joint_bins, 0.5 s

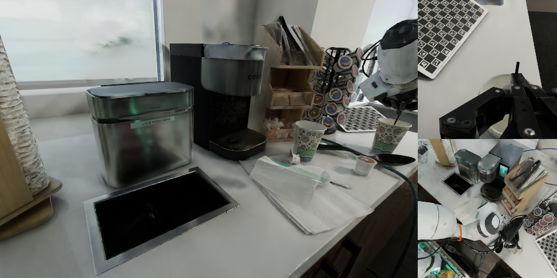R joints 8 5 -41 -133 -79 139 -59, 436 -409 155, -1 -79 -61, -100 -1 2, 2. Camera 275 482 315, 74 -54 -41, -57 -82 4

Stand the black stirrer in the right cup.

127 136 128 128 125 133 137 1
